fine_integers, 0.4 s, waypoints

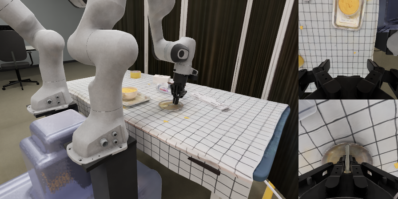R 442 -240 30, -16 6 -99, -36 -93 0, 8. L 334 255 309, 0 1 -100, -100 0 0, 85. Camera -303 -744 397, 67 64 -38, 69 -73 0
44158,-23985,2999,-30517,5640,2643,826,33436,25475,30938,-22238,22147,119,8494

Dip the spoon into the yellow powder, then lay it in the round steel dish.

44045,-23979,3206,-30491,5667,2636,0,33434,25475,30936,-22238,22147,120,8493
